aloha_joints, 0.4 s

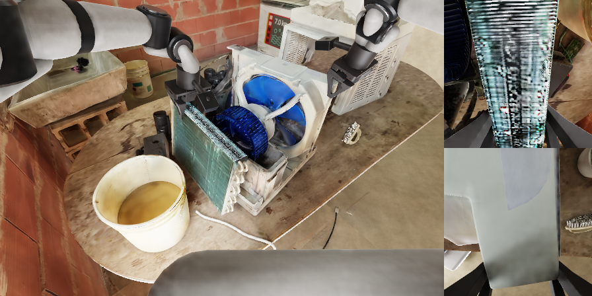R joints -70 41 -51 -80 29 72 -47, 596 -246 292, 22 9 -97, 63 -78 7, 49. L joints -83 32 -79 -67 -10 -28 -76, 558 163 251, 1 14 -99, -57 81 11, 42. Torso joints 665. Base. Camera 60 59 612, 70 2 -71, 0 -100 -2
[-1.455, 0.554, -1.371, -1.161, -0.183, -0.480, -1.324, 0.47, -1.228, 0.718, -0.894, -1.400, 0.498, 1.263, -0.818, 0.54, 0.665, 0.000, 0.000, 0.000]

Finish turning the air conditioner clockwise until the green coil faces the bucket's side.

[-1.463, 0.553, -1.347, -1.152, -0.191, -0.477, -1.307, 0.00, -1.227, 0.726, -0.906, -1.412, 0.511, 1.285, -0.822, 0.08, 0.665, 0.001, 0.022, -0.042]
